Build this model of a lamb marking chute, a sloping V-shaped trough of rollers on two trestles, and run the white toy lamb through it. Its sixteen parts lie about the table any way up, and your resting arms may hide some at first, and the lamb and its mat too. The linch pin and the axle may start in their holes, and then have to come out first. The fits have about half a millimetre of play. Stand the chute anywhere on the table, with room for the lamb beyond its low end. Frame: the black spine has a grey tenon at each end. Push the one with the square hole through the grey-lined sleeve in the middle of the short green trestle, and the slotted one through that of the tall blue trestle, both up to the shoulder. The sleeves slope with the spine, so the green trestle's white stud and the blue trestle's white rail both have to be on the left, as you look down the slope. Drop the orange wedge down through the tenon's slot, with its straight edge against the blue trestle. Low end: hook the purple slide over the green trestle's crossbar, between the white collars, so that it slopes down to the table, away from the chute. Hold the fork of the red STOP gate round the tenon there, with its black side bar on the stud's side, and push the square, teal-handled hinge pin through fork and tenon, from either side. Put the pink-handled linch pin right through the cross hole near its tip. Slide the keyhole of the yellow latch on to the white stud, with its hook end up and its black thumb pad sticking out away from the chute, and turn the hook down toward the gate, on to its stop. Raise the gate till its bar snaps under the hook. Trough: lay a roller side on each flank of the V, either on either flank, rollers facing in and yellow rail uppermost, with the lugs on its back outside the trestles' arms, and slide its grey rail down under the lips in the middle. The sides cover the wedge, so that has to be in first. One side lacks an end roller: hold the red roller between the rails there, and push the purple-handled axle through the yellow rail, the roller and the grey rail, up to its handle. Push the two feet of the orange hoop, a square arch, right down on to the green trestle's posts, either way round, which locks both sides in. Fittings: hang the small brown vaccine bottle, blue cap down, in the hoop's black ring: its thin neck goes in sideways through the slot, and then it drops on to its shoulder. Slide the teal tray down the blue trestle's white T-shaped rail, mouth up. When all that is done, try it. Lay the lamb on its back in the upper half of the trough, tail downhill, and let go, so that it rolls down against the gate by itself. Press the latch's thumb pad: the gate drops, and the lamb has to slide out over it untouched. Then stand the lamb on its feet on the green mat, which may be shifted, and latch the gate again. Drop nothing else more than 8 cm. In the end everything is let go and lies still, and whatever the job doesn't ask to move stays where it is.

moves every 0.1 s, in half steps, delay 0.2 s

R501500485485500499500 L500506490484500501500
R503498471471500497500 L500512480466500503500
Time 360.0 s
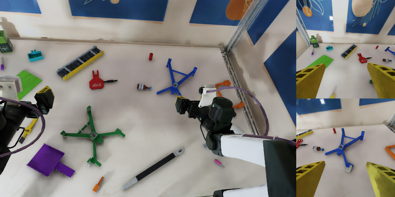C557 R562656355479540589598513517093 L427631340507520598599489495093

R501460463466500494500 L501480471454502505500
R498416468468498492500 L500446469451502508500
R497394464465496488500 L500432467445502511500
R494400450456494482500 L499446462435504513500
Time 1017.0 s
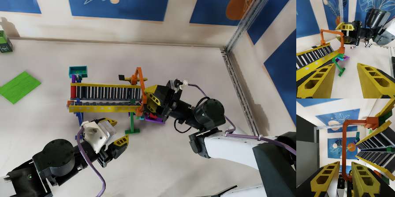C557 R511618330408485536483598497024 L499628307573517566567500426046

hold
R520516498499502494522
R538532497498504488522
R567570501497520466511
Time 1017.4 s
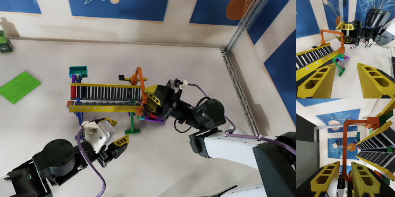C557 R511618330408485536483599497035 L499628307573517566567500426046

R587614508493536444500
R587636508490538427500
R582648511488538417500
R576650512485534409500
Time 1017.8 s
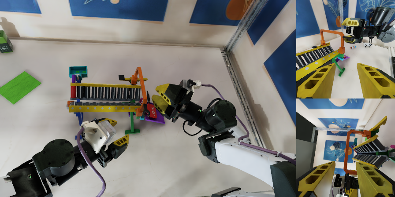C557 R522619331413495548499599510045 L499628307573517566567500426046

R573642510484528405500
R573620510486518405500
R575602508488510405500
R574598502486502405500
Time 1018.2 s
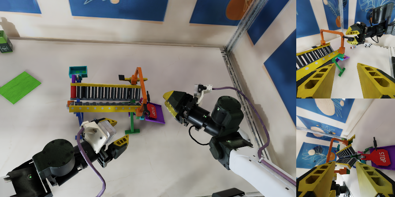C557 R532631335426525562540591511045 L499628307573517566567500426046

R573596496481494404500
R570594495477486405500
R570596493472482406500
R571598488466476409500
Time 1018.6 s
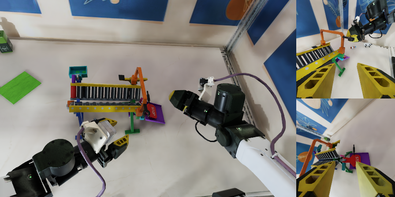C557 R540635339444551565575565514045 L499628307573517566567500426046

R570594482463470411500
R570588480459464416500
R569584477458460419500
R568580473453456424500
